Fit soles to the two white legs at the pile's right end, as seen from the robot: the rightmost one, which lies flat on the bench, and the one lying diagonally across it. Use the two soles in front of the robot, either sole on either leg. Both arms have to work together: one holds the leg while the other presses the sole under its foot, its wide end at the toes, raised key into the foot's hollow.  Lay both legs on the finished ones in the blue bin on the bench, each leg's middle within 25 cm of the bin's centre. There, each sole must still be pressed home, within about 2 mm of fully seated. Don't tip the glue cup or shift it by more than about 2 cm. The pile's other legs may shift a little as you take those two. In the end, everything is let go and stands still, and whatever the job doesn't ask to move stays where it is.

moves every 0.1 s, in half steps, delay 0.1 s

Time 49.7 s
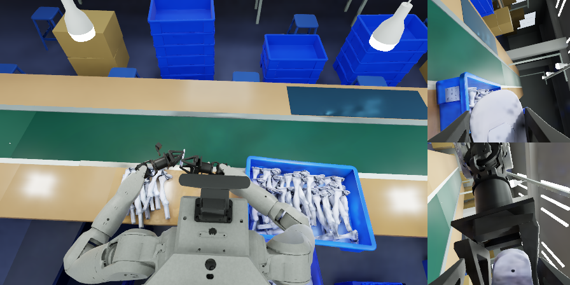C557 R459777394403476507524404514061e589782314 L461776408585511552523404482048e374771279

hold
hold
R502498500500500502460
R502498500500500502460
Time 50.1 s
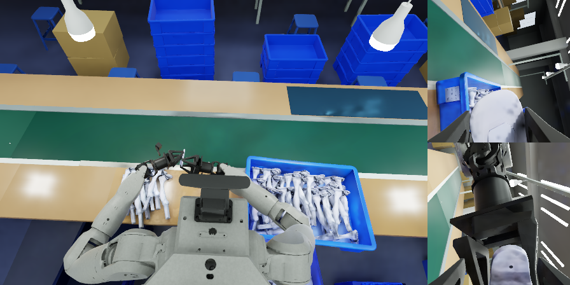C557 R459777394403476508525404514054e590782314 L461776408585511552523404482048e374771279

R500500500500500500460
R498506500500500498465
R498506500500500498465
R500504500500500498465
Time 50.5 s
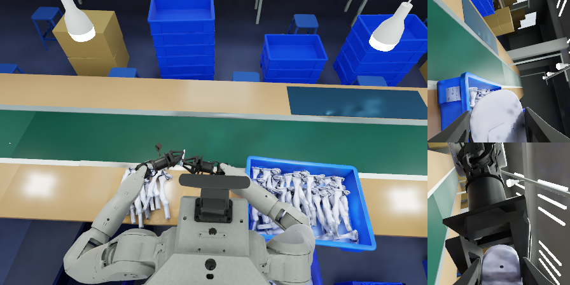C557 R460775395404475508526405514035e590782314 L461777408585511552523404483048e374771279

R500504500
hold
hold
hold
L500500500500500498514
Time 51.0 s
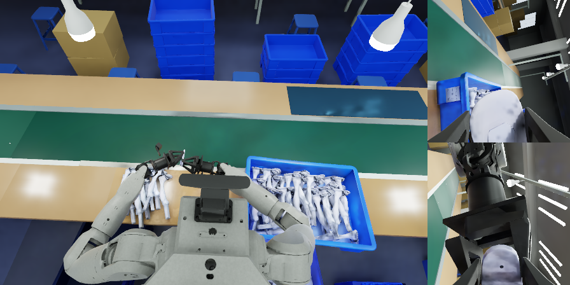C557 R460775395404475508526405514035e590782314 L461777408585511552523404483048e374771279

L500500500500500498514
L500500498500500500513
R502496502
R502494500
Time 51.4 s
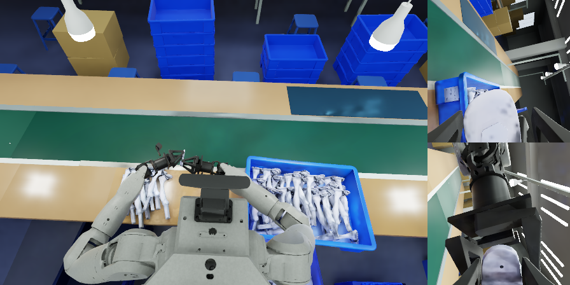C557 R460776395403476508524404514035e590782314 L462776408585510552522404482060e374771279

R500496500
hold
R532504497498500500490 L474500493
R564514493 L449498484
R592522498468494495490 L419510474498498506500
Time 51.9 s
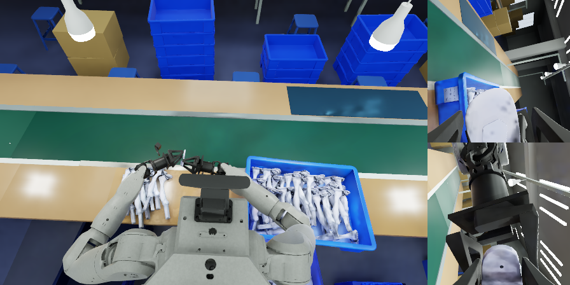C557 R462776395403476508525404514035e592781314 L459775407585509552522404481060e372769278

R598522504440486491490e602442507 L406528464497498514500
R586510502423482489490e603426527 L420564464494494534500e436426461
R580504500419478488490e598416538 L441592469490490550500e449434470
R585490514411480488490e590414538 L459600472490488554500
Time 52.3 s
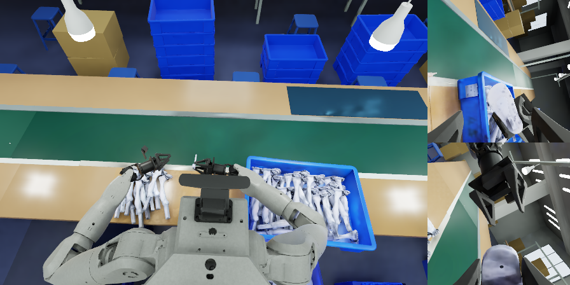C557 R476783394402485509518413546034e606775313 L443781403580522555537408484060e363759271

R585490514403478486490e582414536 L467590479492488550500
R587498510395476483490e576418533 L469590483492488552500
R590502508389476483490e569422527 L473588483492488552500
R594502506383478481490e563428521 L471582487494488550500
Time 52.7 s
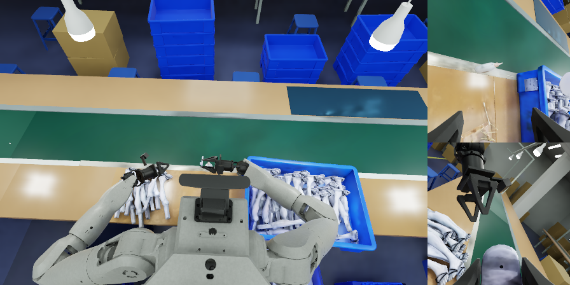C557 R486783397400494506509438578034e615765318 L435799399561553559569428494060e359753269

R596498508381478479490e553434520 L473582487494488550500e516522499
R599500510381480477490e545442518 L472580491496488550500e524534503
R597504510385484477490e537450516 L480578493496486548500
R589506510395488475490e527458517 L480582493494486548500
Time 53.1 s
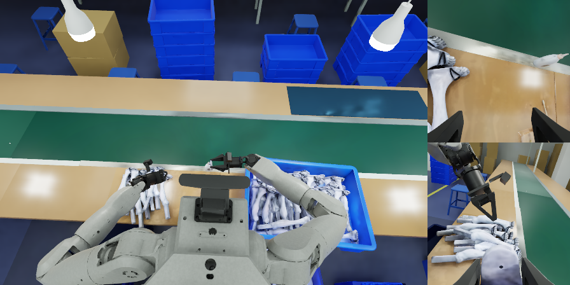C557 R499786398400508496495493600034e622757320 L429817396531573561591459503060e361756269

R577510513409490474490 L476584495496486550500
R567516513421492474490 L472590499496488548500
R561518515429494473490 L476600497496488544500
R549512514441494479490 L486592503497492524500e560558501
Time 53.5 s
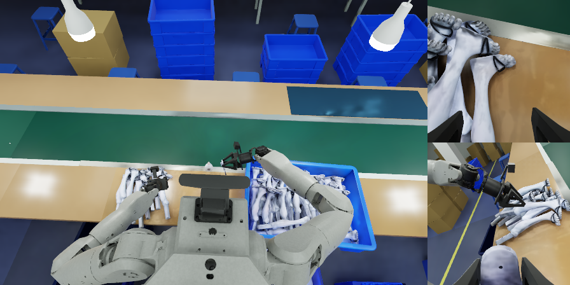C557 R514790399404519480494554584034e625751324 L424835393498581559599493512060e369765271

R539508514451496482490 L496582504498496506500e552548494
R527506511465498488490e491496516 L498562502
R514502505476498491490e491498512 L496550496
R500500502488498497490 L496524500
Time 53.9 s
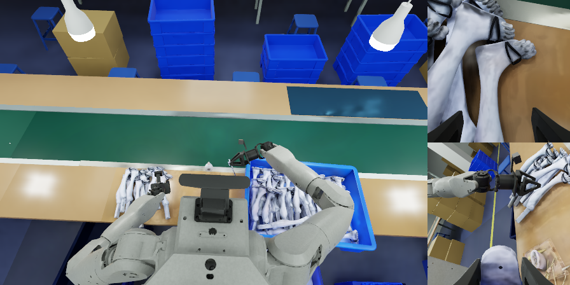C557 R523792402407523472501579562034e625747327 L423849393492581558599500514060e377773271

R494498500 L496506504
R492498498 L496498506
R492496498 L496500504
R494496500 L496500502
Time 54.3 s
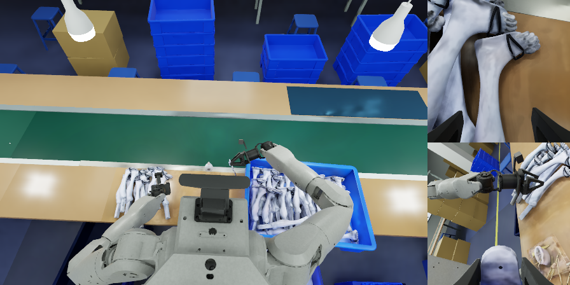C557 R524793402407523471502581559034e625747328 L423851393492581557599500514060e377774271

R494496500
R496498500
hold
hold
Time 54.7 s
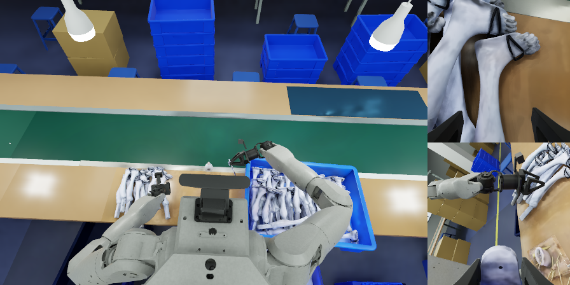C557 R523792402407523470501581559034e624747328 L423851393492581558599500514060e378774271

hold
L496508506500500502487
L493516512502500502486
L489526521502500500492
L491534520
